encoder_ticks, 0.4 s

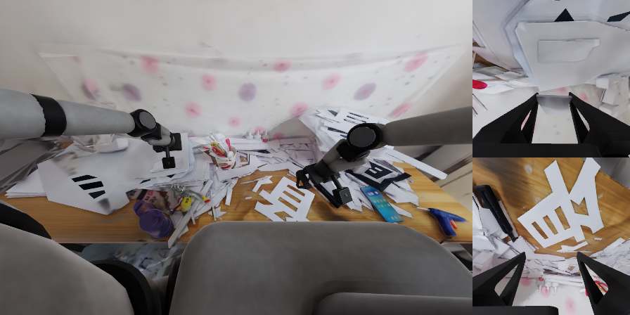R joints -101 60 -116 -108 -70 -37 -13, 353 -224 157, 16 7 -98, -34 94 1, 89. L joints -85 62 -98 -91 -60 -17 -36, 519 355 186, 50 29 -81, -30 94 15, 52. Torso joints 600. Base. Camera 62 58 588, 70 0 -71, 0 -100 1
895,2728,726,819,1252,1626,1902,89,1076,2751,931,1010,1360,1860,1637,52,600,0,0,2048

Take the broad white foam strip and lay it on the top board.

966,2785,760,847,1368,1655,1794,90,1153,2700,1009,1119,1488,1894,1579,42,600,0,0,2048
